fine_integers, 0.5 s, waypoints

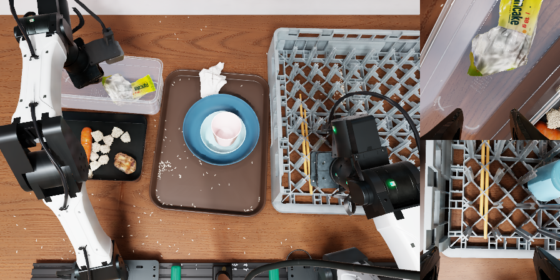R 220 -222 208, 40 -6 -91, 0 -100 7, 69. L 470 316 146, 22 -8 -97, -86 -48 -16, 35. Camera 16 29 913, 34 0 -94, 0 -100 0
21985,-22230,20757,30102,215,6360,6904,46999,31588,14595,-26391,15799,-3658,3474

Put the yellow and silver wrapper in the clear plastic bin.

21984,-22236,20768,30098,191,6362,6958,43642,31002,18506,-28568,10548,-4666,7038
